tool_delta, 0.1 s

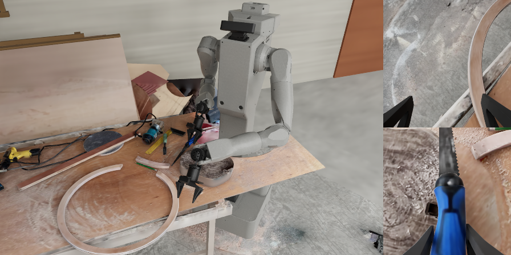R 1 1208 1618, -32 80 -51, -85 -1 52, 33. L -26 1159 1110, -29 76 -58, -90 0 44, 73. Base. Head 8 58. Camera 1320, 0 56 83, 100 0 0

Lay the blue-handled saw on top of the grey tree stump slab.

R503481503506501493467 L500500500500500500501 B500500500 E500499
